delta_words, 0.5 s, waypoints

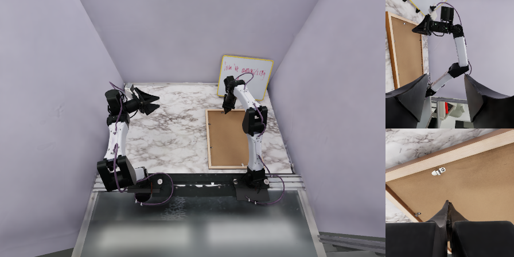R 234 890 640, 1 99 15, 95 4 -32, 0. L -177 633 515, 78 12 61, 13 -99 2, 60. Camera 959, 1 87 49, 100 -1 0

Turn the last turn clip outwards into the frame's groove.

R left 9 down 14 away 28 tipnear 1 tipright 1 L right 0 tipaway 0 open 1
